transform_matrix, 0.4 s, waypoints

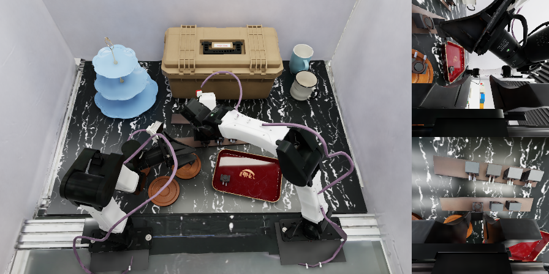R 337 25 76, 55 3 -83, 5 -100 0, 31. L 235 76 141, 36 -93 -1, 3 0 100, 49. Camera -164 50 946, 49 -3 -87, -5 -100 0
right matrix: 0.831 0.046 0.554 0.337 0.037 -0.999 0.028 0.025 0.555 -0.003 -0.832 0.076; gripper: 0.031
left matrix: 0.934 0.033 0.356 0.235 0.357 -0.003 -0.934 0.076 -0.030 0.999 -0.014 0.141; gripper: 0.049

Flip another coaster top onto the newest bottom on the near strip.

right matrix: 0.819 0.022 0.574 0.347 0.013 -1.000 0.019 0.025 0.574 -0.008 -0.819 0.071; gripper: 0.020
left matrix: 0.934 0.035 0.356 0.235 0.357 -0.002 -0.934 0.076 -0.032 0.999 -0.014 0.141
